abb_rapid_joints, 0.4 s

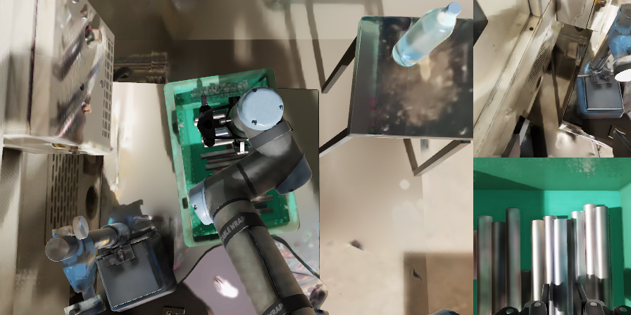R joints -81 -131 -81 -50 98 -69, 751 -278 38, 11 16 -98, 98 -20 8, 28. L joints -77 -53 -113 -77 84 12, 363 225 427, 47 0 -88, 0 -100 0, 88. Camera 572 -242 1020, 11 -2 -99, -34 -94 -2
T_ROB_R: MoveAbsJ [-80.7,-131.0,-81.5,-49.5,97.8,-69.0], vmax, fine, tool0;
T_ROB_R: g_MoveTo 27.7;
T_ROB_L: MoveAbsJ [-76.5,-53.0,-112.7,-77.1,83.6,11.7], vmax, fine, tool0;
T_ROB_L: g_MoveTo 87.6;

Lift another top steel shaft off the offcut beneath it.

T_ROB_R: MoveAbsJ [-80.7,-129.8,-80.6,-51.7,97.8,-69.1], vmax, fine, tool0;
